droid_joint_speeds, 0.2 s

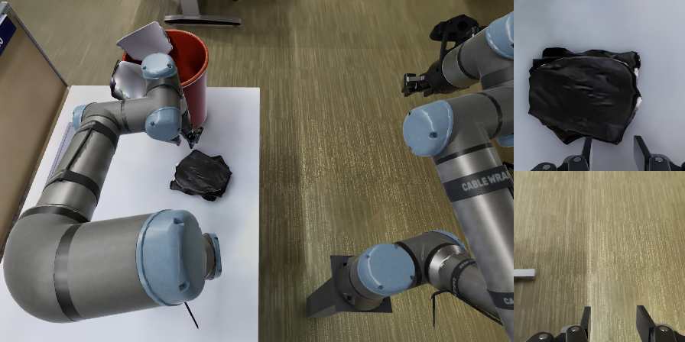R joints -73 -54 -112 -78 81 16, 377 -372 1197, 47 -1 -88, -2 -100 1, 44. L joints -80 -76 -126 -68 90 204, 381 238 945, 0 0 -100, 23 97 0, 41. Camera -161 9 1763, 48 0 -88, 2 -100 1

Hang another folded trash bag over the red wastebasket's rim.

[0.00, 0.00, 0.00, 0.00, 0.00, 0.00, 0.49, 0.14, -0.42, -0.28, 0.70, 0.00, 0.82, 0.53]
